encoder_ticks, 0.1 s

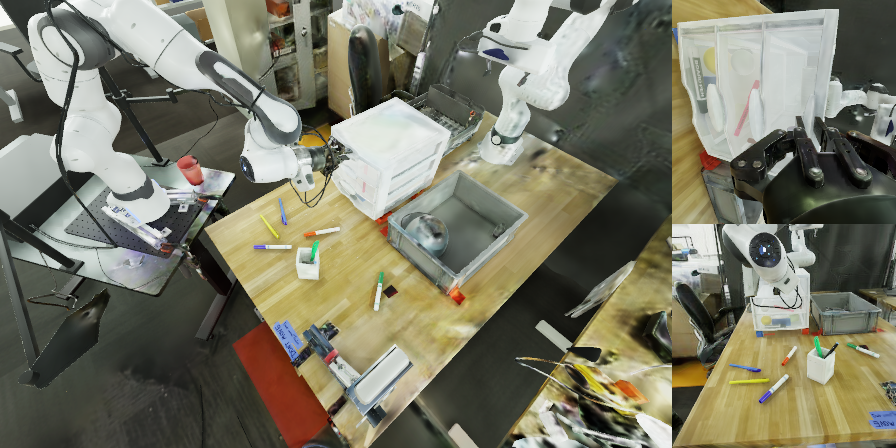R joints 20 22 -11 -116 117 135 -50, 699 234 289, 59 74 -33, 21 26 94, 16. Camera 861 -492 924, -16 57 -81, 97 26 0
2277,2301,1925,731,3384,3581,1484,16

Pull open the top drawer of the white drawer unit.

2264,2268,1908,672,3365,3551,1467,0
